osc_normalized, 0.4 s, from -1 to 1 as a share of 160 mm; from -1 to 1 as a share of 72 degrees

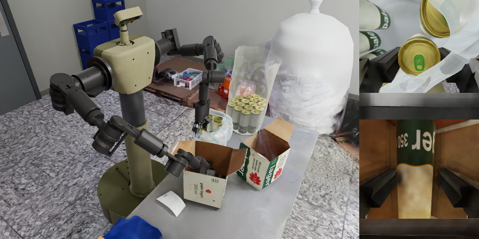R 579 -87 35, 12 54 -83, 26 -83 -50, 65. L 418 84 142, -1 1 -100, -9 -100 -1, 54. Camera 935 -886 982, -46 68 -56, 83 56 0

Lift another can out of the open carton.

[-0.004, 0.004, -0.003, 0.007, 0.003, -0.002, -0.05, -0.003, -0.005, -0.009, 0.000, -0.005, 0.002, -0.73]
